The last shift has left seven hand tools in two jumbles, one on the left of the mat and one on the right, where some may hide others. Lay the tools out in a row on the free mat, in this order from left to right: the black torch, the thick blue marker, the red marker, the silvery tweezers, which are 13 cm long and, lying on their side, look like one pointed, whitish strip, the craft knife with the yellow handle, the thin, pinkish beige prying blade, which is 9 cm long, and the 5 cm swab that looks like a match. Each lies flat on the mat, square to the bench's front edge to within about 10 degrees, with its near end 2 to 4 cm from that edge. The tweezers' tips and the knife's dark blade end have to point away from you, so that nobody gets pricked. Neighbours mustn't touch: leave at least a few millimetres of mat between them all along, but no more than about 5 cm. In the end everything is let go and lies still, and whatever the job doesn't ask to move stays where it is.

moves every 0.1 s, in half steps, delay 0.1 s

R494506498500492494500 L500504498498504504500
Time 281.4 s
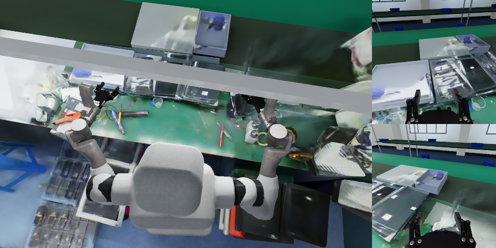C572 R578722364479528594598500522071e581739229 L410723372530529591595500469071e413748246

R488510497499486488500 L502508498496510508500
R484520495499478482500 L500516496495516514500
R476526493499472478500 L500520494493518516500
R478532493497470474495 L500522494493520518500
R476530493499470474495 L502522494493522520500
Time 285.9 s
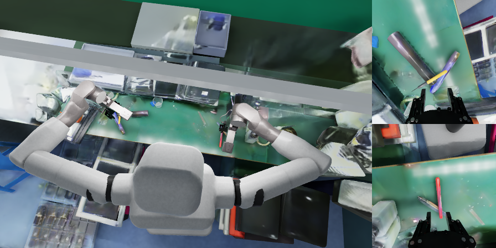C572 R552769322499600501404498528033e614688270 L406762348501600500448500415047e363680279

hold
hold
hold
hold
L500502500502508500500
L500504498504518502500
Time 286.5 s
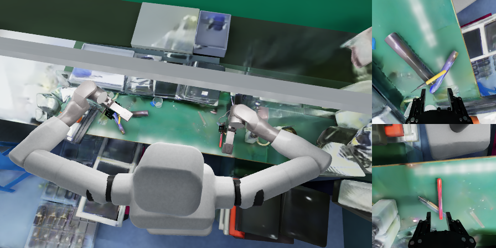C572 R552769321500600502403500525033e614687271 L406762348499600499446499416047e364680279

L498506494506528504495
L498508492506534504495
L496508492506536502493
L496508492506538502495
L495508490506538504494e495488486
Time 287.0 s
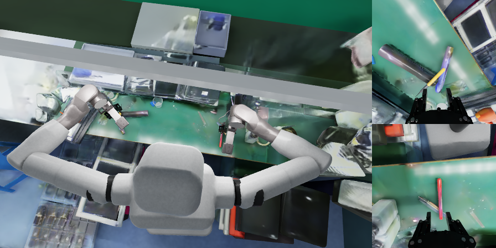C572 R552769321500600502403500525033e614687271 L406763347498600506424502436040e363680276

L497508490506538504500e495488486
L496504492508538504494
L498506494508538504500
L498508492506538504494
L497508490506536502500
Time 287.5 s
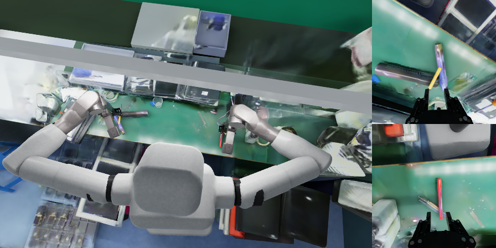C572 R552769321500600502403500525033e614687271 L405765346497599514406502467032e361678272

L497508490506536502494
L497508490506538504500
L497508490504538504494
L497508488504536502500
L497506490504528502500
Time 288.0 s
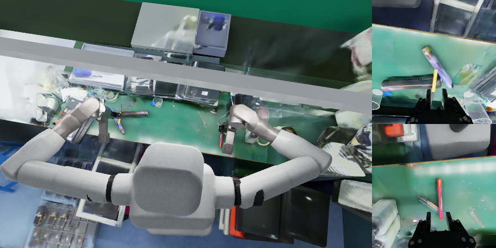C572 R552769321500600502403500525033e614687271 L404766345500598520400500499024e360679268

L500506492504522502500
L502504496502512500500
L500502496
hold
hold
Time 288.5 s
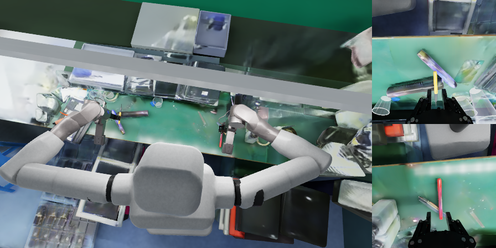C572 R552769321500600502403500525033e614687271 L404767344503597522401499516022e360679266

hold
L500504502
L502508506
L504510506500498500500
L504512504
L504514504
L502512504
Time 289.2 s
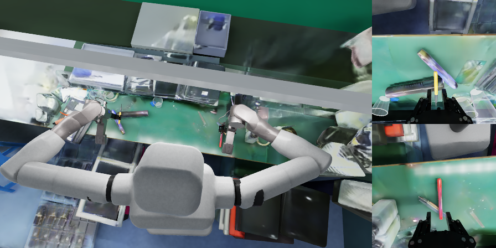C572 R552769321500600502403500525033e614687271 L404769345503597523401499514022e360679267

L502514504
L502516504
L502514502
L500512500
L500514502
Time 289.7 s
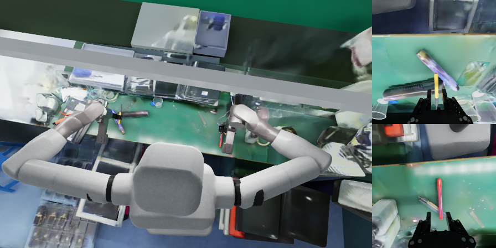C572 R552769321500600502403500525033e614687271 L405772346503597523401499514022e360680270

L502514502
L502514502
L502514502
L500514500
L500514500
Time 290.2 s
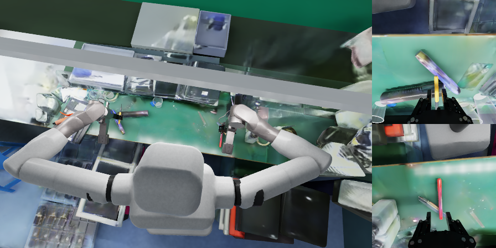C572 R552769321500600502403500525033e614687271 L405775347503597523401499514022e361680271

L502516502
L502514502
L502514502
L500514502
L502512502
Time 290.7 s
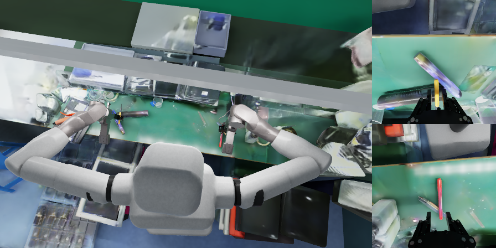C572 R552769321500600502403500525033e614687271 L405778347503597523401499514022e361681272

L500512500
L502512500
L500508500
L502504500
L500500500
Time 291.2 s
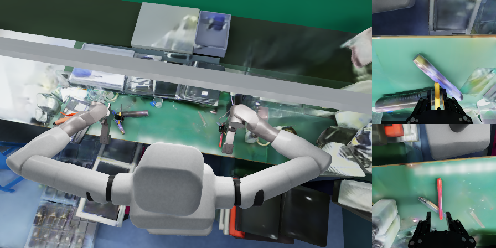C572 R552769321500600502403500525033e614687271 L405780348503597522401499514022e362681273

L502498498
L502498500500498500479
L500500500500498500479
L500500502502500500490
L500500502500500500493
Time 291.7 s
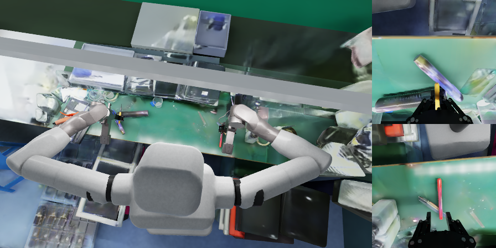C572 R552769321500600502403500525033e614687271 L405780348502597522401499514009e362681273

L500500500500500500493
L500500500500500500493
L500494500
L500488500
L498486502
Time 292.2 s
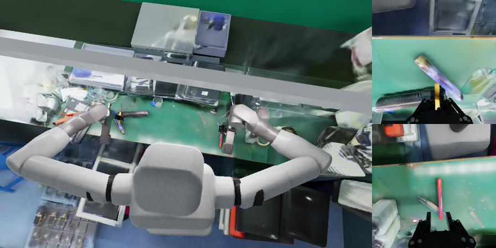C572 R552769321500600502403500525033e614687271 L405780347503597522401500514009e362681273

L500484502
L500484502
L500484502
L498484502
L498482502
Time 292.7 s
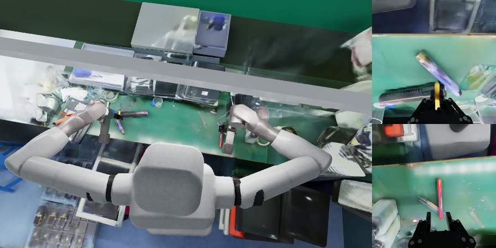C572 R552769321500600502403500525033e614687271 L405777347503598522401500514009e361680272

L500482502
L500486502
L500492502
hold
hold
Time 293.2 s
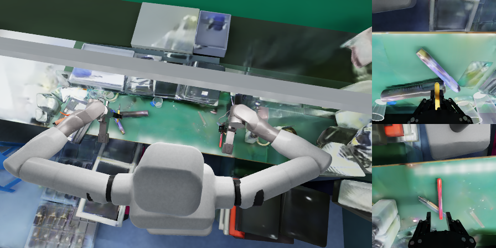C572 R552769321500600502403500525033e614687271 L405773348503597522401500514009e361680272

hold
L522500493498500500493
L545504484496502500493
L567506478494504500493
L571508474492502502493
L573508474492502502493
L545506484
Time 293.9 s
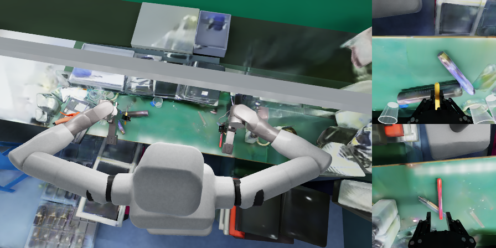C572 R552769321500600502403500525033e614687271 L418774343501598518401499513009e363680278

L545506484496504500493
L557508479494502500493
L573508474492504500493
L545506484494502500493
L545506484494502500493e518514529
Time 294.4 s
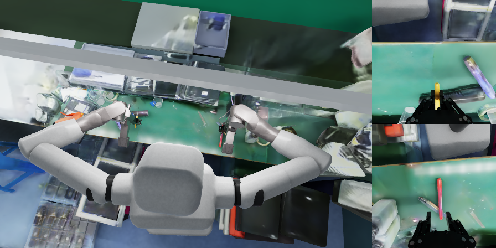C572 R552769321500600502403500525033e614687271 L431775339501599513401499515009e368681287

L557508479494500502493
L575508474492502500493
L547506481494504500493
L545506485496502500493
L557506481494500500493
